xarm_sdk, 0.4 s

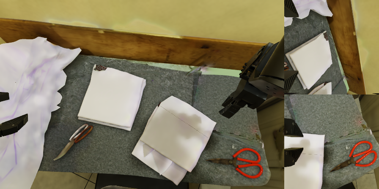R 366 -245 200, -4 2 -100, -90 42 4, 24. L 295 405 234, 63 -49 -60, -55 -83 9, 108. Camera 157 12 758, 38 4 -92, 11 -99 0
right.set_servo_cartesian([365.5, -245.2, 200.2, 177.6, -0.1, -115.1])
right.set_gripper_position(192)
left.set_servo_cartesian([295.4, 404.9, 234.4, 171.1, -52.6, -26.7])
left.set_gripper_position(850)

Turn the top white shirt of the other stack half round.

right.set_servo_cartesian([365.6, -245.2, 200.3, 177.6, -0.1, -115.0])
right.set_gripper_position(205)
left.set_servo_cartesian([325.4, 342.0, 211.7, 153.0, -46.5, -25.8])
